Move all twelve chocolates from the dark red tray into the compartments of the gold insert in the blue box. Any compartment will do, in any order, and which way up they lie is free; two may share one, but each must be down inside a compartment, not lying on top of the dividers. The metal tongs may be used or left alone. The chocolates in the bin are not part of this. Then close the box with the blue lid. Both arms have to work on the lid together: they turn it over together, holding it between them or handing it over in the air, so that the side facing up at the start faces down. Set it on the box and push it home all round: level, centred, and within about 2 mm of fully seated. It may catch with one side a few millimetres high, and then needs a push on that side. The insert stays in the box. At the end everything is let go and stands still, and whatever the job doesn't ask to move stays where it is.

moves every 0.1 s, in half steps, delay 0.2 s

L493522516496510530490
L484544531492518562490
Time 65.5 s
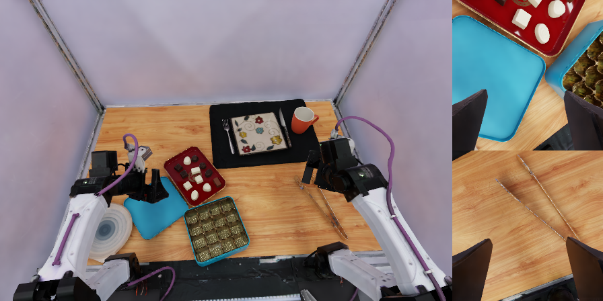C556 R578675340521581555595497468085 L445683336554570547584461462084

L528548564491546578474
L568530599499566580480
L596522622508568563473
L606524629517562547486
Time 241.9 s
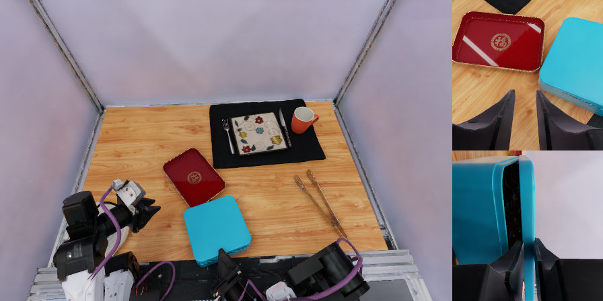C556 R494697291436509576497400509013 L450666318567536565570498428024

R498494502
R498494502
R498492502
R498494502
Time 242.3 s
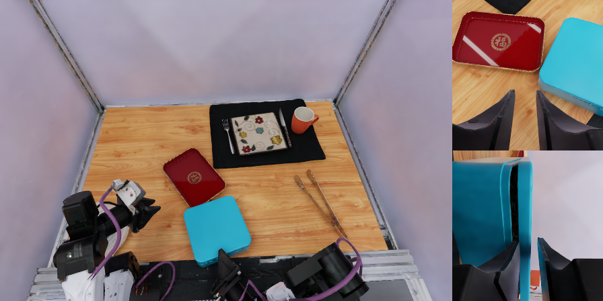C556 R494698291435510575495400508021 L450666318567536565570498428024

R503494490
R507496480500498504500
R512496471502496504500
R516496467504496504500
R520496469
R522494471504502504500
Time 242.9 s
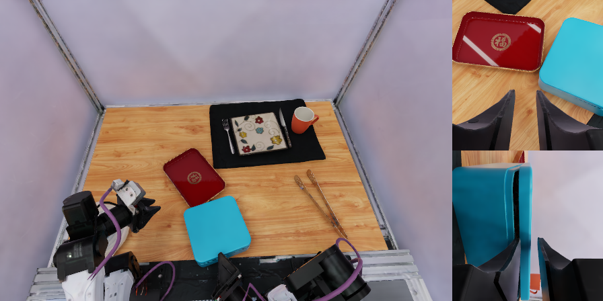C556 R494698287432510573495400508021 L450666318567536565570498428024

R519486481504504504500
R517478487504506502500
R514474499504508502500
R514468503504508504500
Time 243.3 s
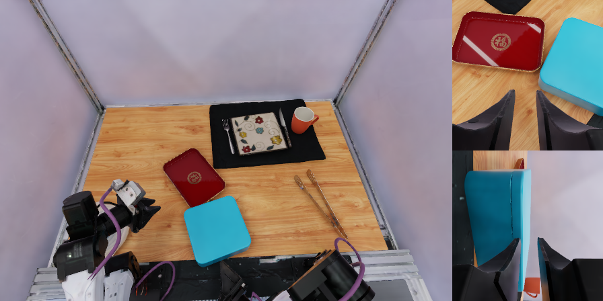C556 R496698282429508570495400507021 L450666318567536565570498428024

R510470503502508506500
R510474503502508504500
R510478503500508504500
R508480503500508504500
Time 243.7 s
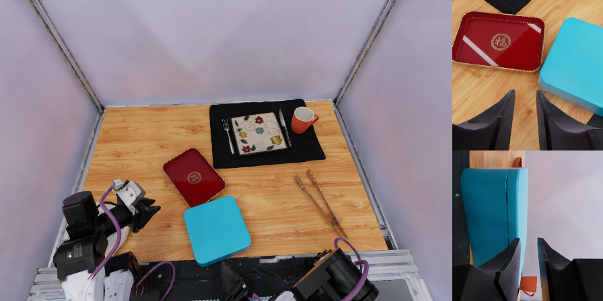C556 R496697282429508570495400506021 L450666318567536565570498428024

R508482503500508506500
R506484502500508506500
R504484500500506506500
R502486500500504506500
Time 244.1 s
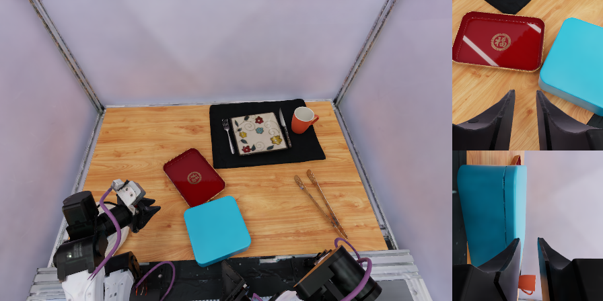C556 R497696282430508571494400505021 L450666318567536565570498428024

R500490498
R498496498
hold
hold
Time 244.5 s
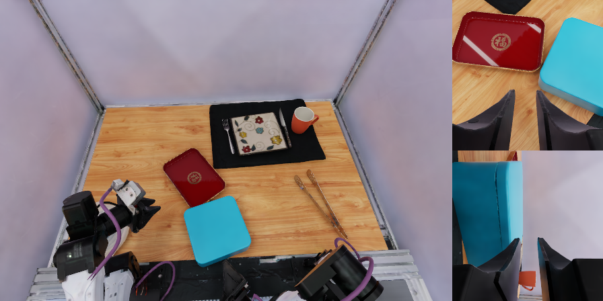C556 R498695282431506573497400505021 L450666318567536565570498428024

hold
hold
R498504500
R500504500
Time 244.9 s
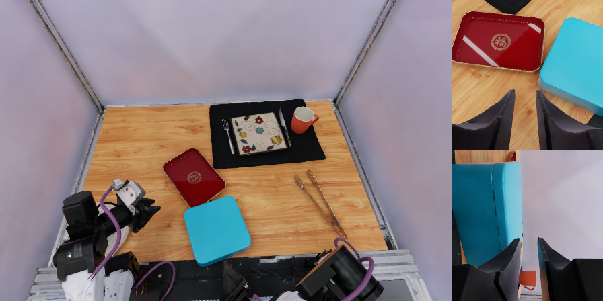C556 R497694282432506573498400506021 L450666318567536565570498428024

R500506500
R500506500
R500506500
R500506500
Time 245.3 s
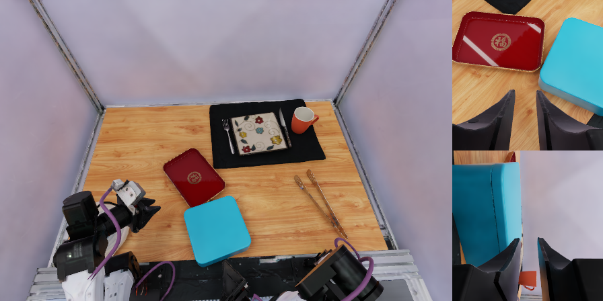C556 R497694282431505573498400506021 L450666318567536565570498428024

hold
hold
hold
hold
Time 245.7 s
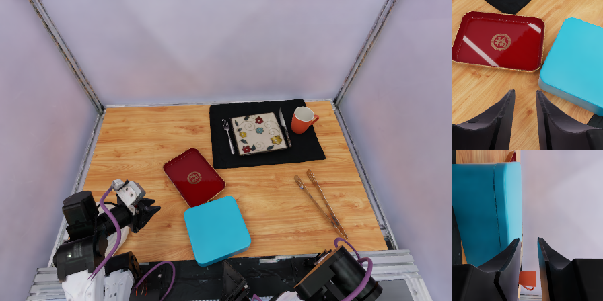C556 R497694282431506573498400505021 L450666318567536565570498428024

L467526510486466527500
L431552520470430556500
L514552477464474566492
L590538440462520562492
L624538412452542567488
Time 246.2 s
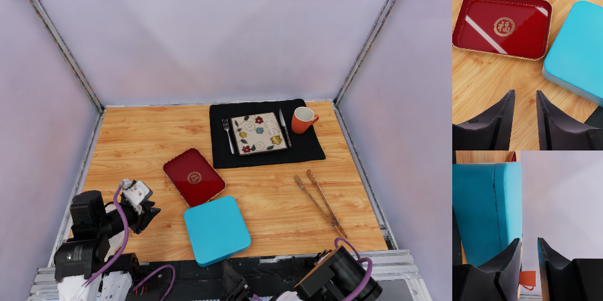C556 R497694282431506573498400505021 L451670317559549564573503431023

L627548402445546575493
L601550430455522579493
L598540446463518574500
L615534457477518553500
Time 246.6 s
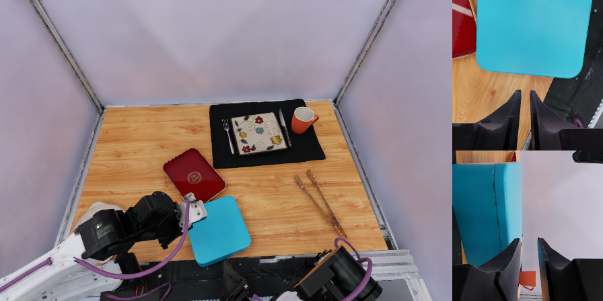C556 R497694282431506573498400505021 L475675301554581525539502408010

L629536464484518535500
L582554475490510523494
L537566482493504520494
L499560488497500512500
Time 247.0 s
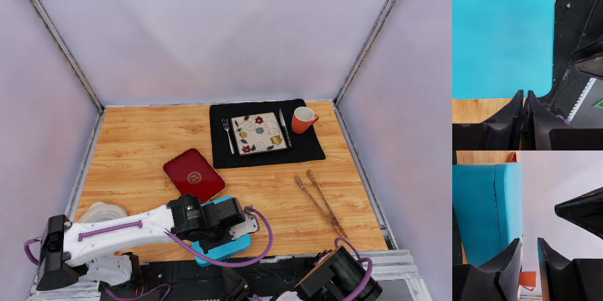C556 R497694282431506572497400505021 L496684295528596507527499404004

L487552489497498508500
L483550489499500508500
L483546489499500508500
L489542491
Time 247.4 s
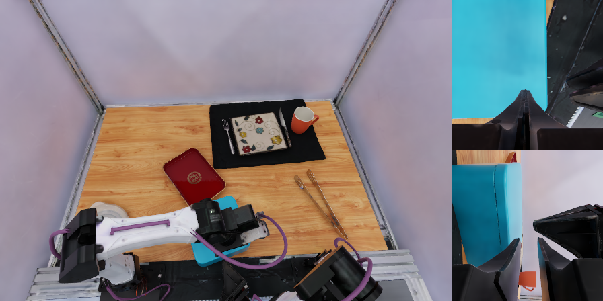C556 R497694282431506572497400505021 L500691294523597505526499403000

L491540491
L483544491497498508500
L475546488497498512500
L473548488497498512500
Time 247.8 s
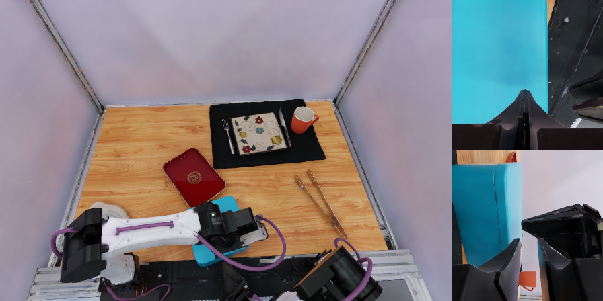C556 R497694282431506572497400505021 L500695294523597505526499403000

L477548490497498510500
L481552491499498508500
L481564491499498508500
L479560491499498510500
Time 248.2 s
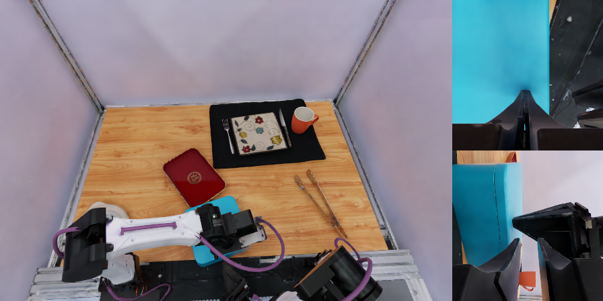C556 R497694282431506572497400505021 L499698294521598504526499403000

L481560491497498510500
L479560491497500512500
L479560491497500514500
L479560491497498514500
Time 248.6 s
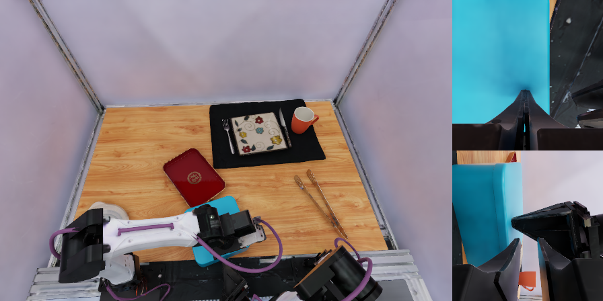C556 R497694282431506572497400505021 L499699294524597505526499403000

L479560491497498514500
L479560491497498514500
L479560491497498514500
L478534493497498514500
L478508495497498514500
L470488530497484514500
L462468566497470514500
L456470597497458512500
L453478611497452508500
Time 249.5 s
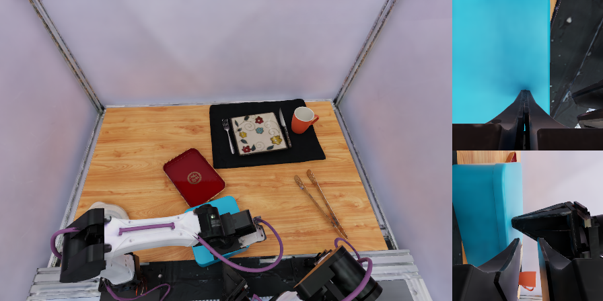C556 R497694282431506572497400505021 L498698295522597505528499404000

L456496591497460510500
L457506573495466512500
L474504556498476506500
L489498547500480500500
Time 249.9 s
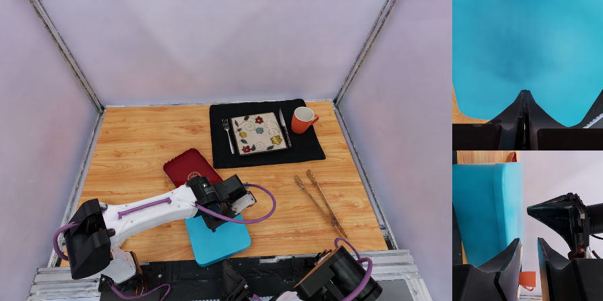C556 R497694282431506572497400505021 L493695313519598510550498414000

L492506526500488500500
L495514512500492502500
L498522504
L496528500
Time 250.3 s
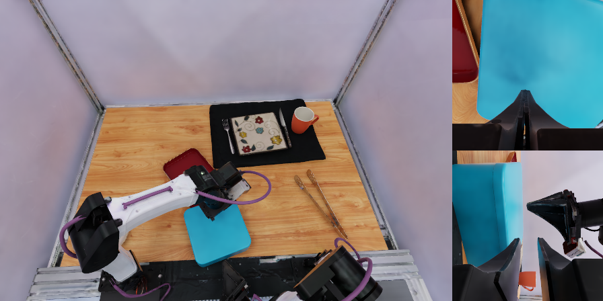C556 R497694282431506572497400505021 L491695320518598511558499418000

L488534493498496506500
L479538487495496508500
L475540484495496510500
L477536486495496510500
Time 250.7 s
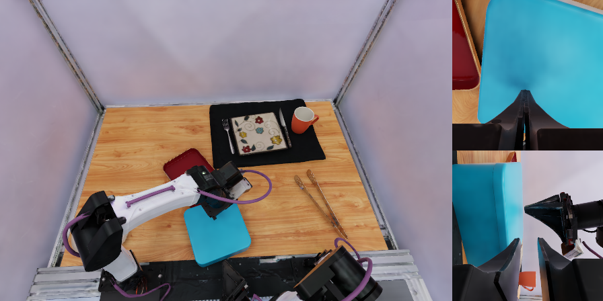C556 R497694282431506572497400505021 L493697321519597512558499418000

L483534491495496508500
L483542491495496508500
L483542491495496508500
L483542489495498508500
L483542489495498508500
L483542489495498508500
L483542489495498508500
L483542489495496508500
L483542491495496508500
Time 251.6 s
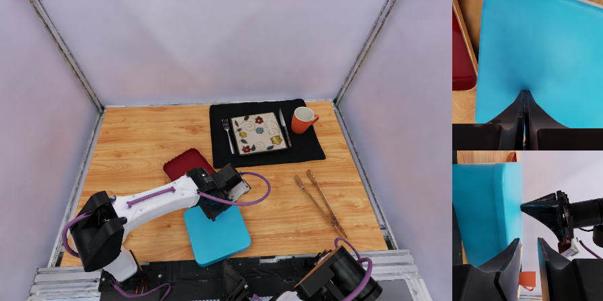C556 R497694282431506572497400505021 L492699321519598512558499419000

L483542491495496508500
R500482500500500500506 L487518491496498506500
R500466500500500500506 L490492493498498504500
R500448500498500500512 L487452489502500498514
R498432500496500504508 L483410487504500494509
R496430498496500504512 L458386469513498485529
R492436495498500502507 L433376454520498475519
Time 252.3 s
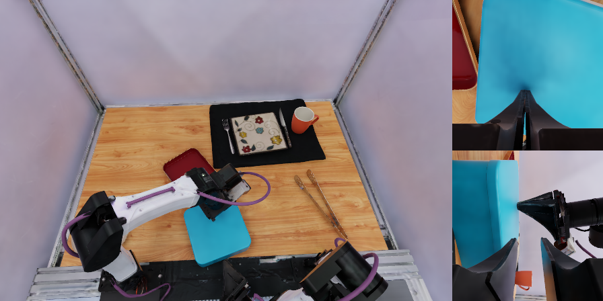C556 R498691282431506573496400504031 L492697321519598512558499419006

R492456495500500500505 L419402445517498479525
R494472496 L419440445511496487511
R494482496 L444490460500498502508
R494484496 L464522474493498512500
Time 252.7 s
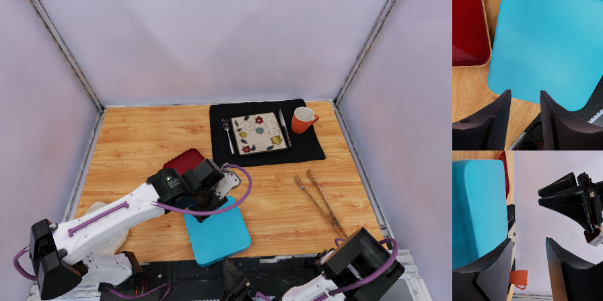C556 R498684282432506573496400505040 L486676317536590524558499418036

R492482495 L475530482491498513500
R492482495496500506500 L479528485493498512500
R492482495496500506500 L481524487493498510500
R494486496496500506500 L481524487493498510500
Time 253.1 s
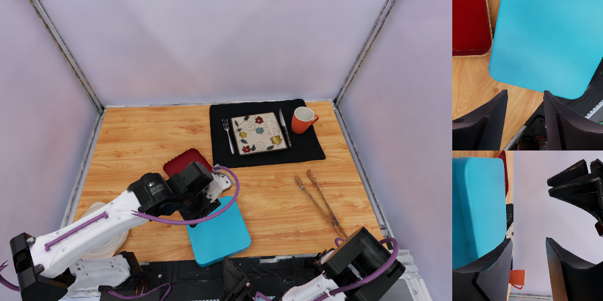C556 R498684282432507573495400504040 L483674314537590525558499418040

R498492498 L485518489495498508500
L490510493
L496504498
hold
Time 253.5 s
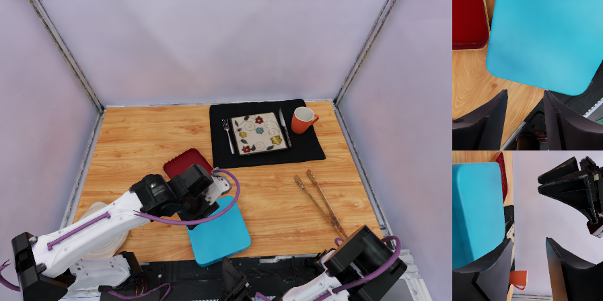C556 R497682282432506573497400506040 L481676313533591523558499419040

hold
hold
hold
hold
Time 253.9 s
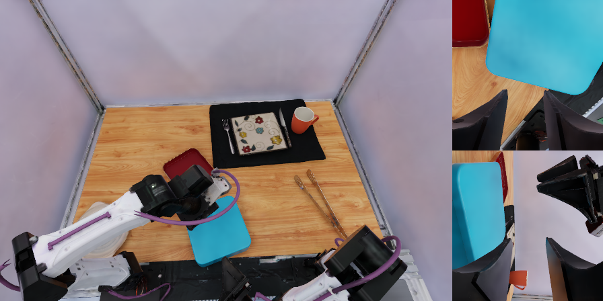C556 R497682282432506573497400506040 L480677313533592523559499419040

hold
hold
hold
hold
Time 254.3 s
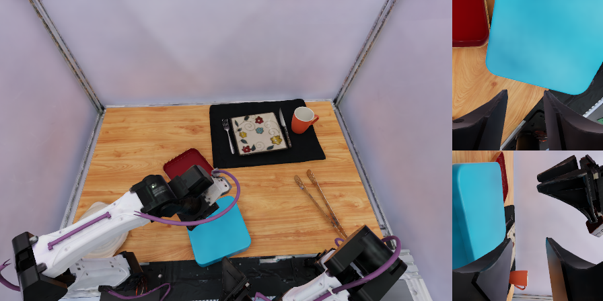C556 R497682282432506573497400506040 L480677313532592523559499419040

hold
hold
hold
hold
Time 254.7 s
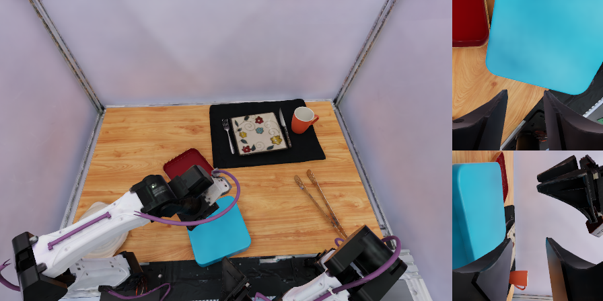C556 R497682282432506573497400506040 L480677313532592523559499419040

done
